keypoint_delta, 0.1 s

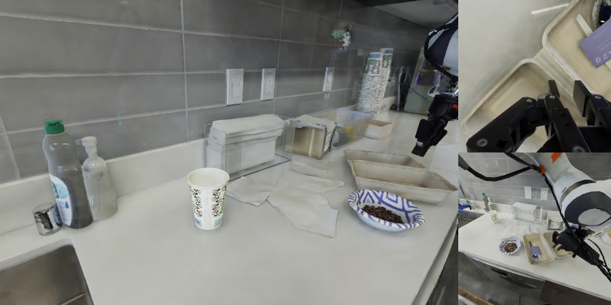R 582 250 683, -33 94 -9, -83 -33 -44, 24. Camera 345, 1 36 93, 100 -2 0

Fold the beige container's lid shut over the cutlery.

R538511524478495484481490507
